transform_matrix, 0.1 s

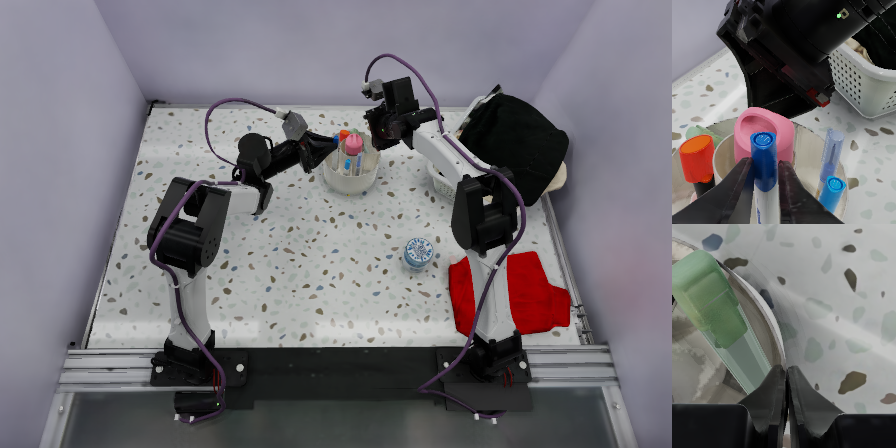R 549 -92 95, 60 31 -74, 46 -89 0, 3. L 472 25 183, 48 -87 12, -88 -48 4, 12. Camera -149 42 945, 47 -3 -88, -1 -100 3
right matrix: 0.654 0.462 0.598 0.549 0.343 -0.887 0.310 -0.092 0.674 0.002 -0.739 0.095; gripper: 0.003
left matrix: -0.022 -0.878 0.478 0.472 0.126 -0.476 -0.870 0.025 0.992 0.041 0.121 0.183; gripper: 0.012

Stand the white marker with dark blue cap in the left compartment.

right matrix: 0.654 0.460 0.600 0.549 0.341 -0.888 0.309 -0.092 0.675 0.003 -0.738 0.095; gripper: 0.000
left matrix: -0.086 -0.891 0.445 0.467 0.135 -0.453 -0.881 0.024 0.987 -0.016 0.160 0.152; gripper: 0.000
